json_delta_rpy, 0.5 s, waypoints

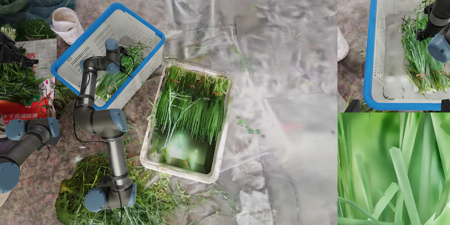R 673 201 165, -9 3 -100, -1 -100 -3, 71. L 371 356 628, 49 2 -87, 0 -100 -2, 87. Camera 398 -472 1537, 17 14 -98, 61 -79 0

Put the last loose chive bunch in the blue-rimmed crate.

{"right": {"position": {"x": -6.3, "y": -4.9, "z": -64.0}, "rotation": {"roll": -1.4, "pitch": -0.2, "yaw": -0.1}, "grip": 0.36}}
